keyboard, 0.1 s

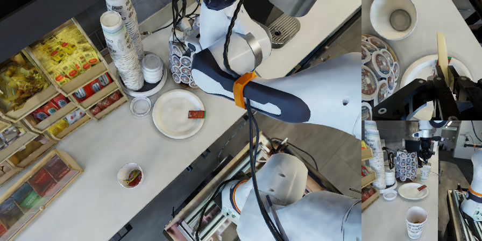R 114 670 351, 10 99 -4, 7 -5 -100, 13. Camera 882, 0 95 31, 100 0 0

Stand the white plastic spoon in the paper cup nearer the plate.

> d14 f1 w18 e1 j5 x13
